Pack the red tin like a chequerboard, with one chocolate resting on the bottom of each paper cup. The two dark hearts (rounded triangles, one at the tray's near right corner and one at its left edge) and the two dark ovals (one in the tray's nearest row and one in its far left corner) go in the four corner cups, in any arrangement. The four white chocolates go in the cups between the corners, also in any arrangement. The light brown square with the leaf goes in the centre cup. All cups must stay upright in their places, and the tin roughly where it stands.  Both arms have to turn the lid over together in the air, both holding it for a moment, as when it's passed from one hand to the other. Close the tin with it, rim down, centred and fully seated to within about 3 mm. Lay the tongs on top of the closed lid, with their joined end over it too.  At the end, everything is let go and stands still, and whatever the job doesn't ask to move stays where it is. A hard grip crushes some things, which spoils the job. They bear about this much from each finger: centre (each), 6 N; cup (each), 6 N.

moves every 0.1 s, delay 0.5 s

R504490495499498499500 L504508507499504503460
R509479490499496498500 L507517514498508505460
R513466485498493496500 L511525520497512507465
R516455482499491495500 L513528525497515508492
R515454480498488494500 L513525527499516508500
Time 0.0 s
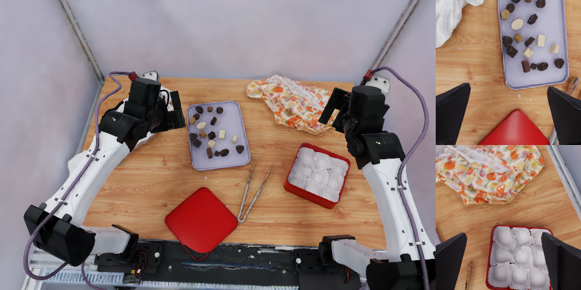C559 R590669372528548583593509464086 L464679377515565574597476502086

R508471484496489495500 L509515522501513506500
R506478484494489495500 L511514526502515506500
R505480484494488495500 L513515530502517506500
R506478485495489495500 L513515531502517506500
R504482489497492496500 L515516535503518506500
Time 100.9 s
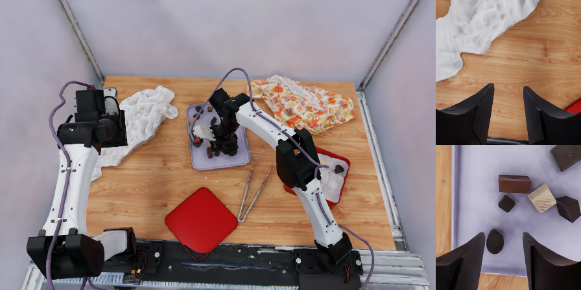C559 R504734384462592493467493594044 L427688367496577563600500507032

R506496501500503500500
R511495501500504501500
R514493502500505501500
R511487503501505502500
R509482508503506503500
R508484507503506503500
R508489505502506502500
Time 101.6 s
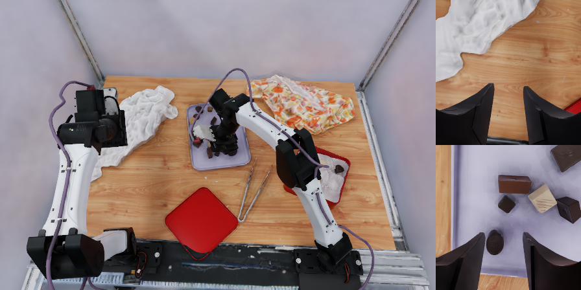C559 R504736383463592492467495594044 L427688367496577563600500507032

R508492504502506502500
R508492505502506502500
R506490505502505502500
R503487506502504502500
R500486506502504502500
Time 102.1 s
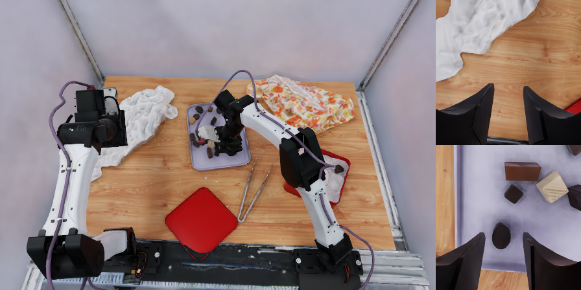C559 R508735383462592493470495595044 L427688367496577563600500507032

R500487504502504502500
R500487504502504502500
R500487504502503502500
R501489503502503501500
R501492503
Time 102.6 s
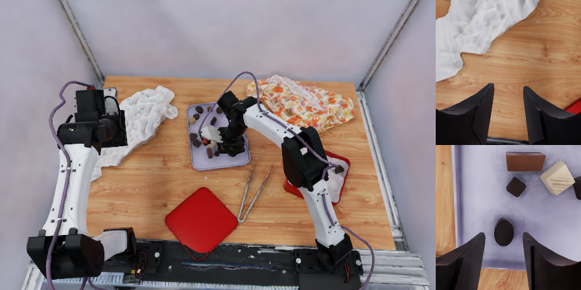C559 R510737383462592494472495596044 L427688367496577563600500507032

R501497502
hold
R501502501
R500502501
hold
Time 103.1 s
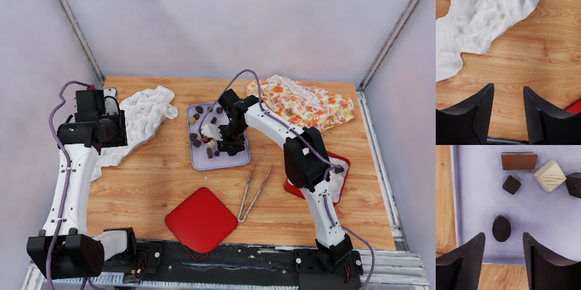C559 R510733384460592497475493597044 L427688367496577563600500507032

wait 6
R500508499498499499500
R501513499497499499500
R502515498497500498500
R503520496495500497500
R503523495495499497500
R503524495495499497500
R503521495495499497500
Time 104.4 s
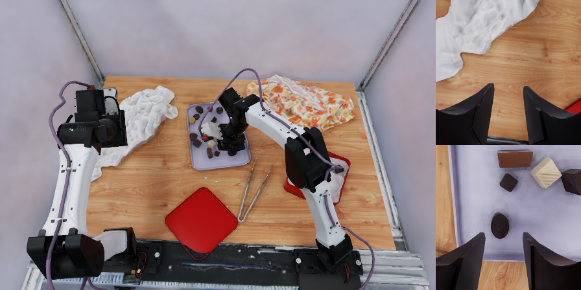C559 R510732384460592498476492597044 L427688367496577563600500507032

R503520495495499498500
R503520495495499497500
R503519495496500498500
R503517495496500498500
R502515495496499498500
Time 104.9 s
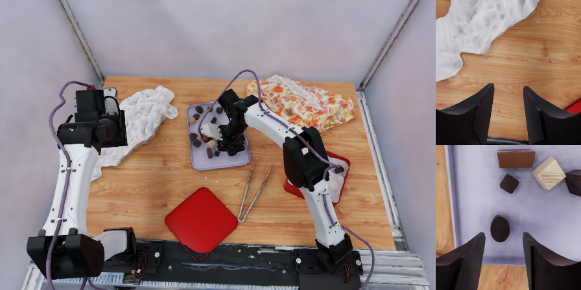C559 R510736384462592496476494597044 L427688367496577563600500507032

R503514495496499498500
R502514495496499498500
R502514495497499498500
R502513496497499498500
R502511496497499499500
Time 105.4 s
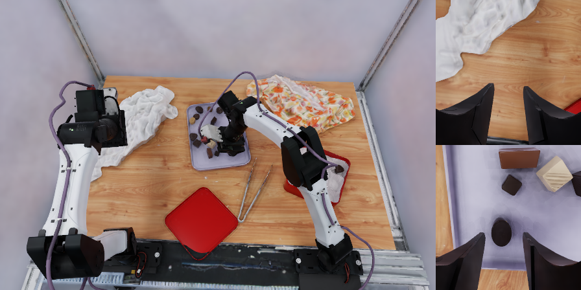C559 R511738384463593495476496597044 L427688367496577563600500507032

R502508496
R501504497
R501500498
R501500498
R501500498
R500500498
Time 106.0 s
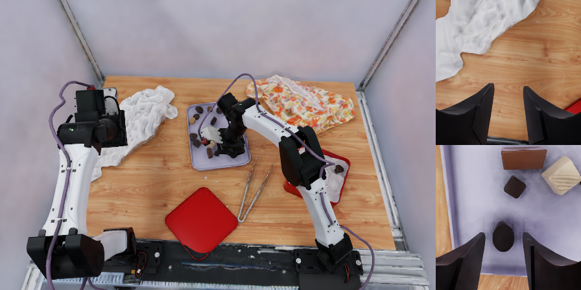C559 R511741383464593492476499597044 L427688367496577563600500507032

R500500498
R500500498
R499500498
R499499498
hold
hold
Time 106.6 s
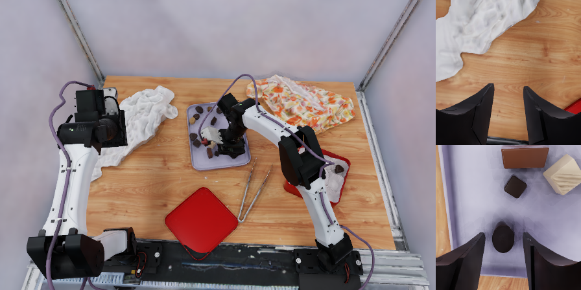C559 R511741383464593492475499597044 L427688367496577563600500507032

hold
hold
hold
R499498501501501500471
R500498500500501500471
R500498500500501500479
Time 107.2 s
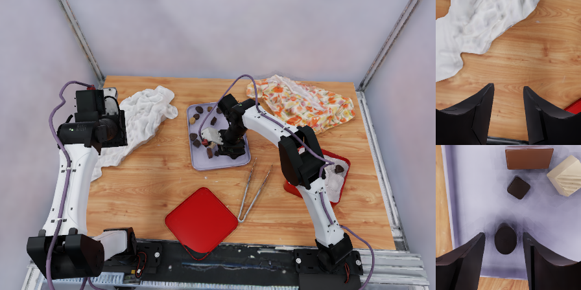C559 R511742383464593491475499597044 L427688367496577563600500507032

R500498500500501500492
R500498500500500500492
R499498501501500500492
R498485502503500502490
R497472504506500504490
R497455506509500506490
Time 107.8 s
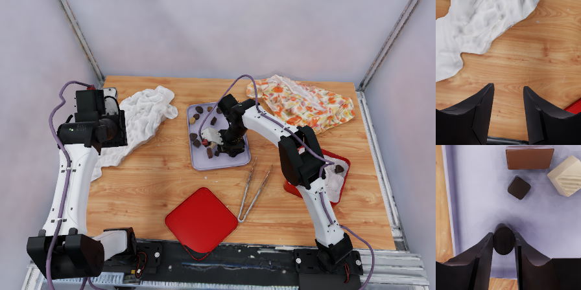C559 R511742383464593491475500597024 L427688367496577563600500507032

R495439508513500508490
R507434504513504507490
R520439496511508505490
R534459489506512502490
R541475490503514499490
R544486492502516497490
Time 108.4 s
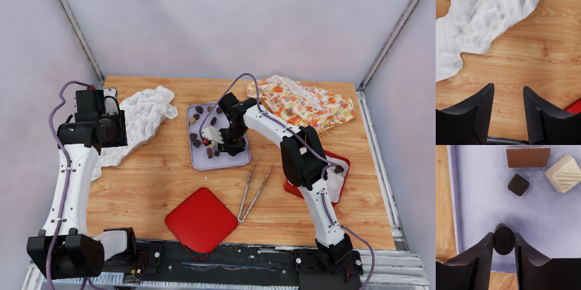C559 R511735383461592495475494597024 L427688367496577563600500507032

R535493497502513497490
R535494495502513497490
R535492495502513497490
R541492491502515496490
R535492495503513497490
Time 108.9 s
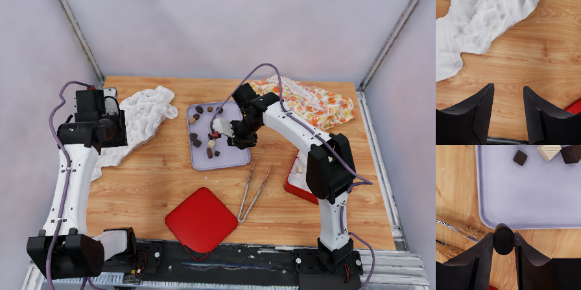C559 R522719377458591504485489598024 L427688367496577563600500507032

R536494494503513497490
R537496493502513497490
R543499490501515496490
R536498494501513496490
R536497494501512496490
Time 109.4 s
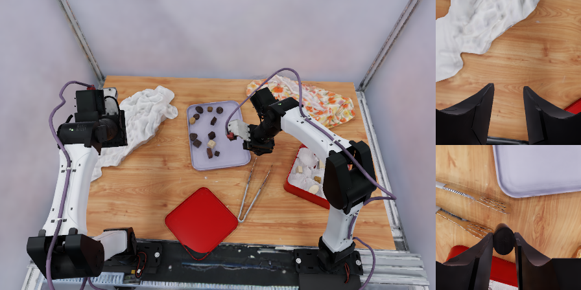C559 R535718370462592507499493600024 L427688367496577563600500507032

R537498492501512496490
R544502486499514495490
R539500488499512495490
R539499488499512495490
R539500486498512495490
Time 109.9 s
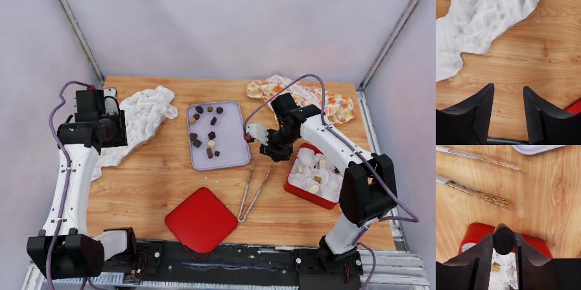C559 R548717365465593511513494599024 L427688367496577563600500507032

R545503481496513495490
R539502485497511495490
R539501485497511495490
R540502483497510495490
R546503480496511495490
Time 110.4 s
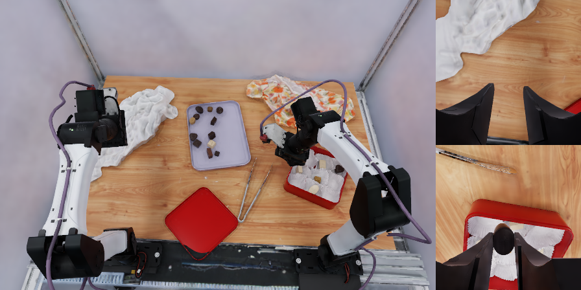C559 R561717360469594514527495596024 L427688367496577563600500507032

R539502483496509495490
R537507482496508495490
R534512482496506495490
R535515481496507496490
R533512486497506496490
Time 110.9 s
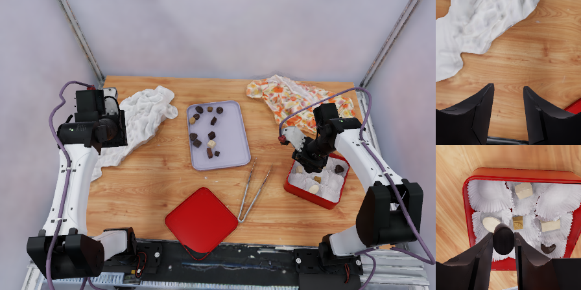C559 R576717354473595515544498590024 L427688367496577563600500507032

R523513491499503496490
R515515494499499496490
R510516496500498496490
R509513501501498496490
R510511503502498496490
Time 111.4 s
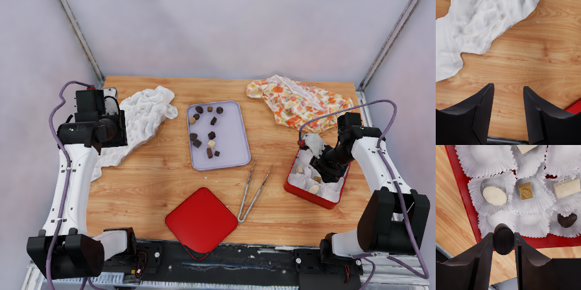C559 R589721346476596514556502583024 L427688367496577563600500507032

R510510504502498496490
R510511503502499496490
R509511502501499496490
R508510502501499496490
R508507503501499496490
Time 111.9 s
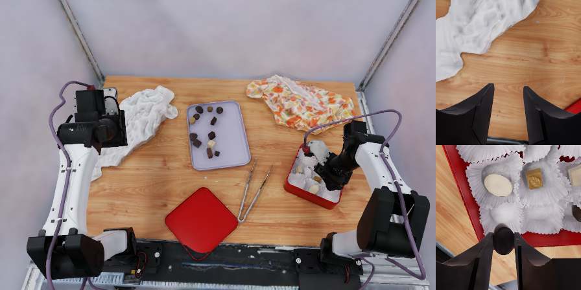C559 R590726343476596511556505583024 L427688367496577563600500507032

R508505504501499496490
R508503503501499496490
R508503503501499496490
R507503502500499496490
R507503502500499496490
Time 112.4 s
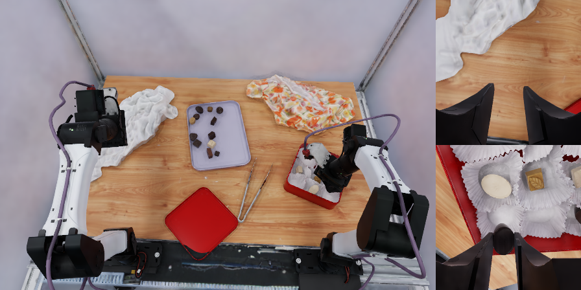C559 R591728343476596512556504583024 L427688367496577563600500507032

R506503501500499497490
R504503501
R503502500
hold
hold
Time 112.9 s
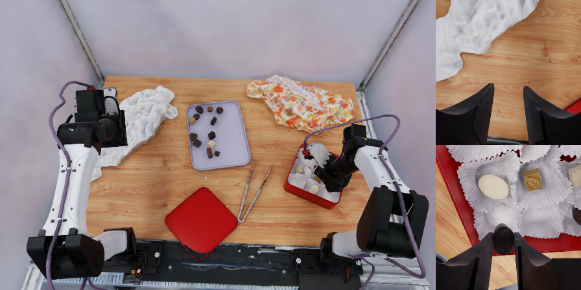C559 R592729343477597513556502583024 L427688367496577563600500507032

hold
hold
hold
hold
hold
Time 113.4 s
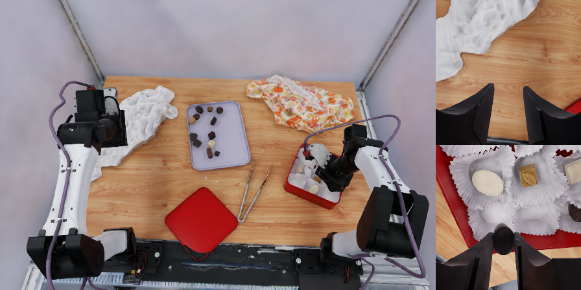C559 R593729344479597513555500583024 L427688367496577563600500507032

R498508497495500501490
R498515495492500502490
R498517494491500502490
R498515494491500502490
R498511495493500502490
R498510496494500502490
R498508497495500501490
